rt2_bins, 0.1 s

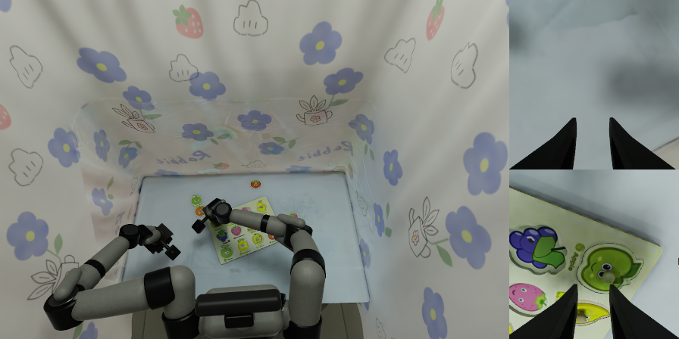R 418 117 42, -1 -1 -100, 77 64 -1, 26. L 302 325 108, 0 -2 -100, -73 69 -1, 27. Camera -98 -44 1299, 52 -1 -85, -6 -100 -2

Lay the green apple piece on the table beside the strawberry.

0 128 128 128 128 128 128 178 128 128 128 128 128 128 178
